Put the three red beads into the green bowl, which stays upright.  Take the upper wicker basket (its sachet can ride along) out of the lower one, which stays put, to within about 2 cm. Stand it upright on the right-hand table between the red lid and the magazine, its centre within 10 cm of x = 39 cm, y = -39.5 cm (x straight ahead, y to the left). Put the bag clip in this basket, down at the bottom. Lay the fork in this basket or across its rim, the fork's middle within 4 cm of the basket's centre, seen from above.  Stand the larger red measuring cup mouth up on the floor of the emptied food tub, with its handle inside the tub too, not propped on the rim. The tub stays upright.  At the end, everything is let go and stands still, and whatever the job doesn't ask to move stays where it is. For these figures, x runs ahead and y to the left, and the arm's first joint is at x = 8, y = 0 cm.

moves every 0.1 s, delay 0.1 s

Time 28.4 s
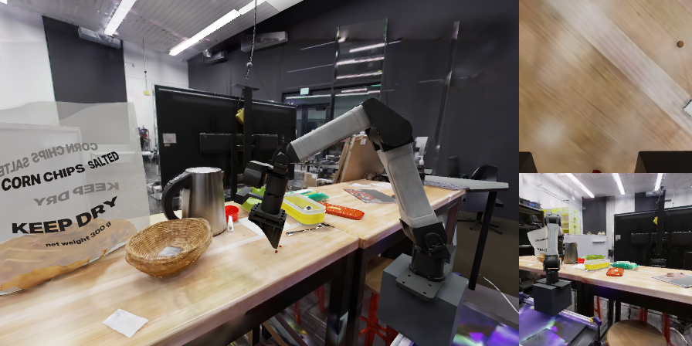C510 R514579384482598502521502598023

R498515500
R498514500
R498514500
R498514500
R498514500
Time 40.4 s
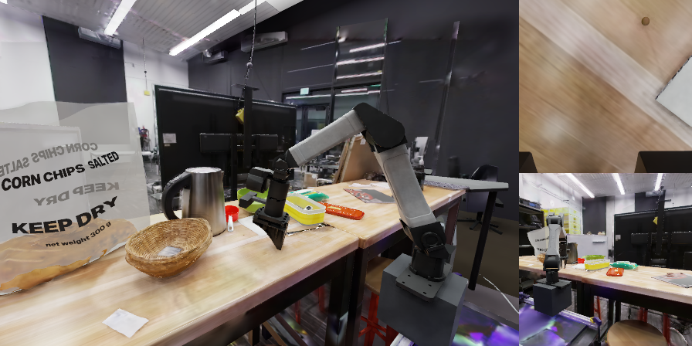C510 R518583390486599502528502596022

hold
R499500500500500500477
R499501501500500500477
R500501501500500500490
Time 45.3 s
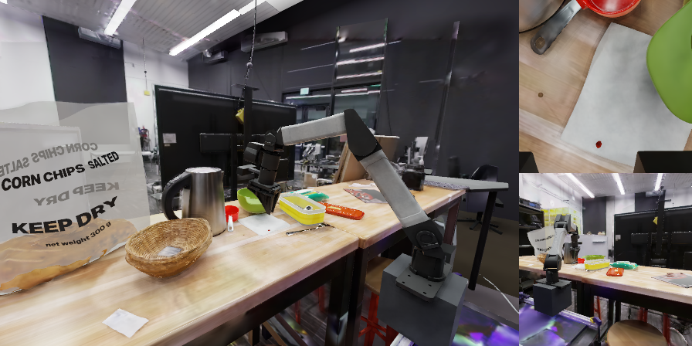C510 R511565415483598507547502588022

R504512495498499497500
R504512495498499497500
R503511495499499497500
R502509496
R500507498
R499505500
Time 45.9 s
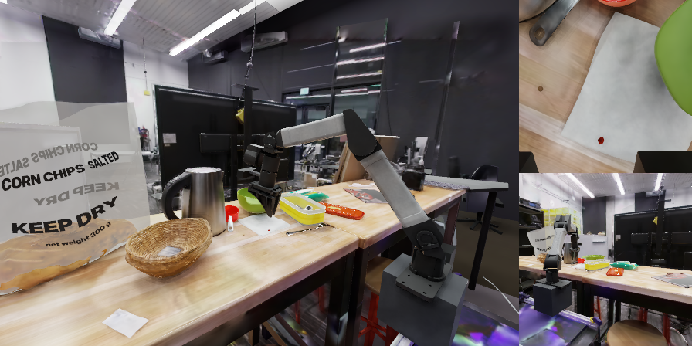C510 R512567414486599506546502589022

R499503501
R500502502
hold
hold
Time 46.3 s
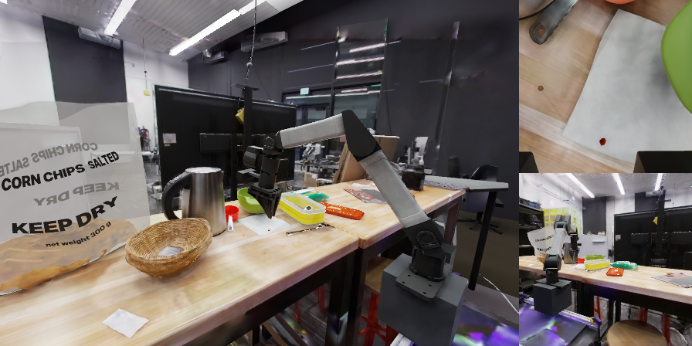C510 R512568414486599505546502589022

hold
hold
R494509506501501502500
R487519511502501504500
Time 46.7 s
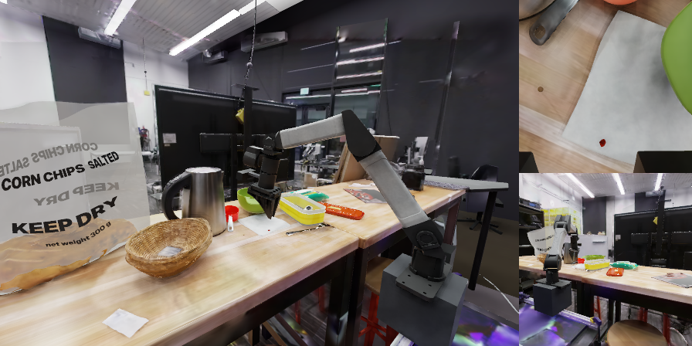C510 R511568414485599506546502589022

R488527512502501502500
R492531510
R497525507500501500500
R499517506
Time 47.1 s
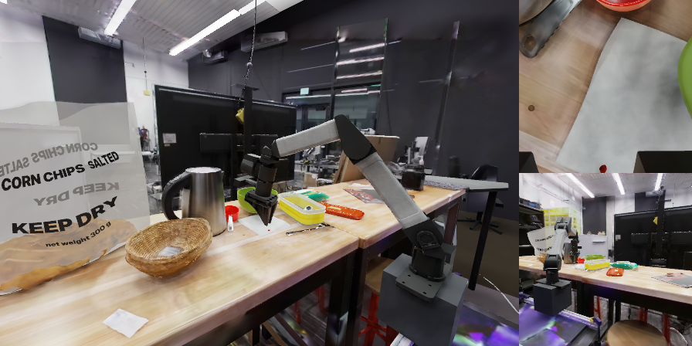C510 R509577415485599506546502589022

R499510506500501500500
R499508506
R502508504
R503507503500501499500
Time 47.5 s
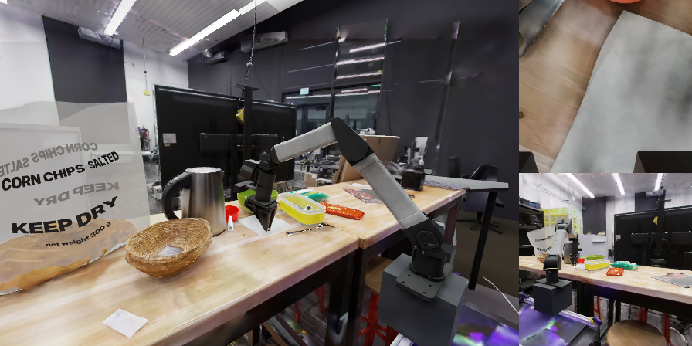C510 R508581416486599506546502589022

R503504502
R502501503
R502500503
R502500503
R502500503
R502500503
R502500503
R502500503
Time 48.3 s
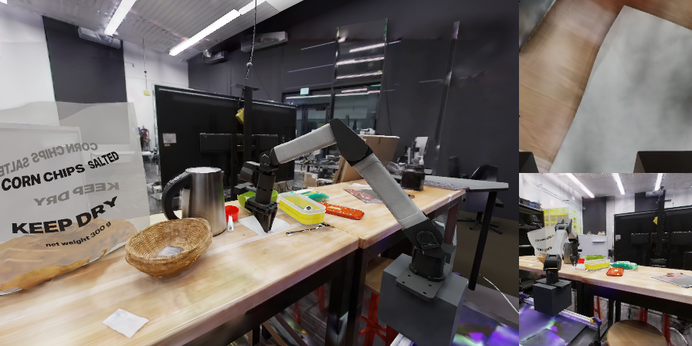C510 R509582416486599505547502588022

R501500502
hold
hold
hold
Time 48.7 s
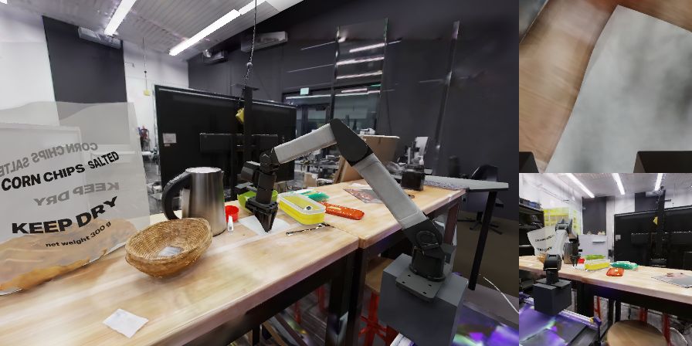C510 R509582416486599506547501588022

R500500500500500500478
R500501499500500500478
R500500500500500500491
hold
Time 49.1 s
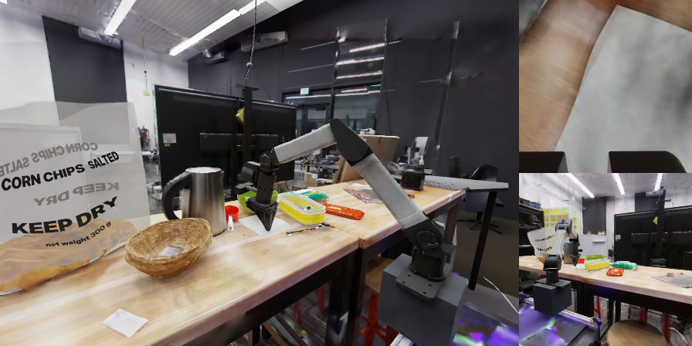C510 R509582416486599506547501588003

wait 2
R502489498
R504478498499500499496
R503470503501501501496
R501462509504503505496
R498452525507504509496
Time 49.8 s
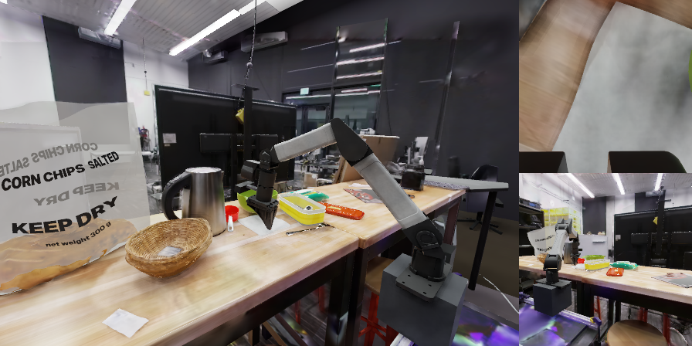C510 R510579416487599506547501588003

R497439538509506512496
R486424561514508520496
R477415576519510526496
R471423589524511531496
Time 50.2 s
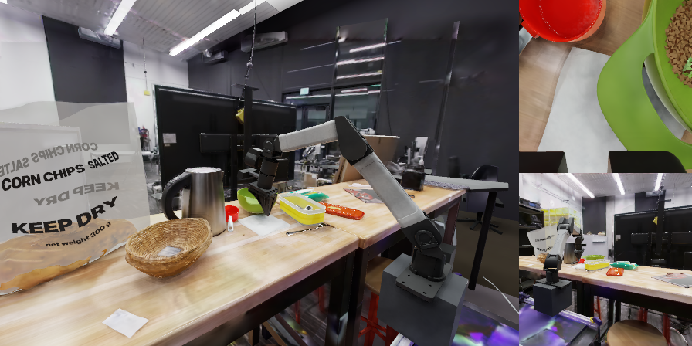C510 R507568429478597514554501584003

R467435596526511534496
R473469585522510528496
R479493573518509522496
R483521551509505512496
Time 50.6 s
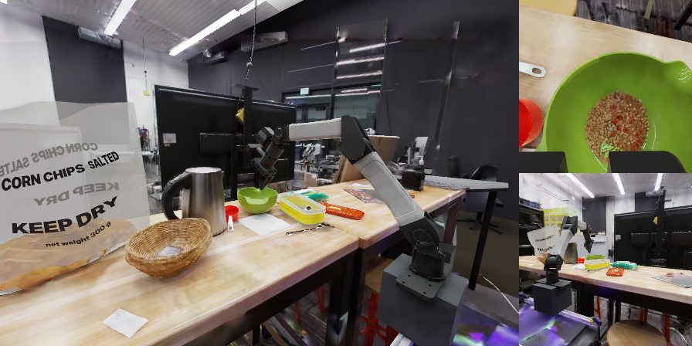C510 R500553460454578541567500575003

R488543532500502502496
R486548520
R483540516
R486520512
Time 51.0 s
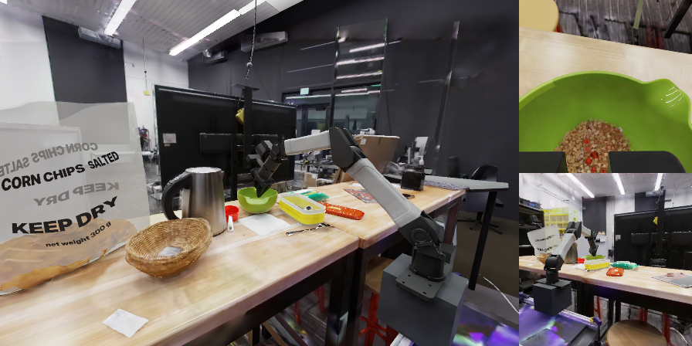C510 R499569469456580541569500572003

R486504510503499504496
R487493508503499504496
R488491507503499504496
R490492506503499504496
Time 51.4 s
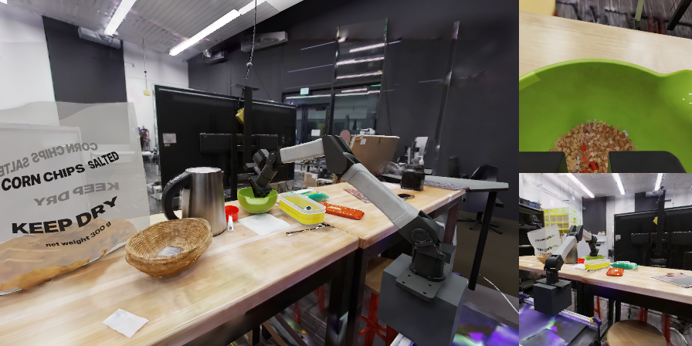C510 R496575471456580541569500572003

R494495502501499503496
R494495501
R495496500
R495496500
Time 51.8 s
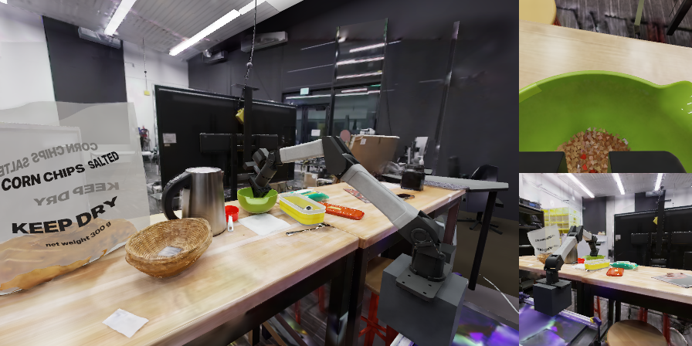C510 R496575471456580542569500572003

R495496500
R496496500
R496497500
R497497500
R498497500
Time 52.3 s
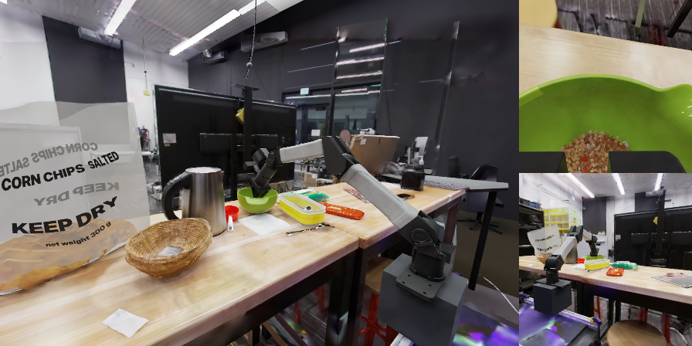C510 R495575471455579542569501573003

R499497501
R499497501
R499497501
R499498501
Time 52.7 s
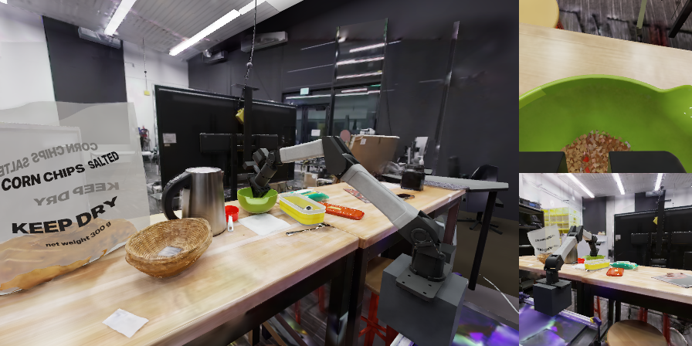C510 R495574471454579541568501573003

hold
hold
hold
hold
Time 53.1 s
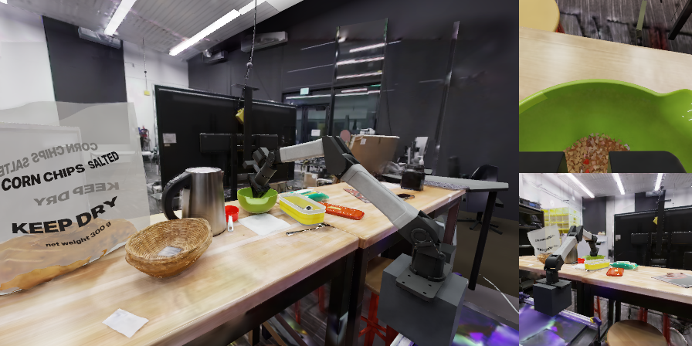C510 R495574472454579542568501573003

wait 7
R500500499500500499518
R500500499500500499518
R501500500500500499517
R503500500
R502501499
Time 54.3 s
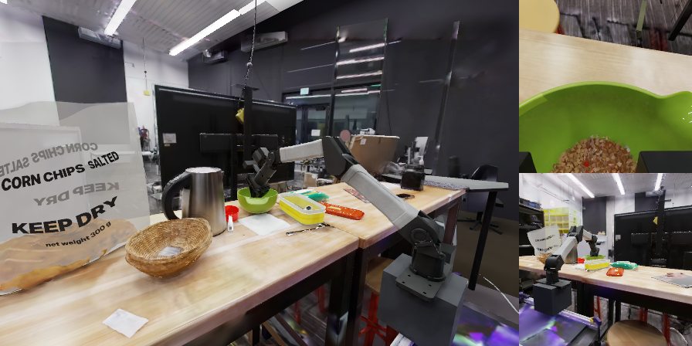C510 R494574472454578542568501573023

R502501498
R502501498
R502501499
hold
